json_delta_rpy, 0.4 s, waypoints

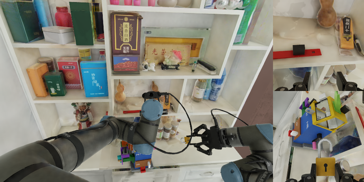R 383 -215 259, 48 66 -59, 78 -1 62, 32. L 537 -60 311, 74 -23 -63, -15 -97 18, 46. Camera -95 108 817, 86 -9 -50, -8 -100 3

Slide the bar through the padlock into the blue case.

{"right": {"position": {"x": 0.1, "y": 0.0, "z": 0.1}, "grip": 0.00}, "left": {"position": {"x": 63.2, "y": 34.1, "z": -15.5}, "rotation": {"roll": 10.4, "pitch": -5.5, "yaw": 12.9}, "grip": 0.53}}
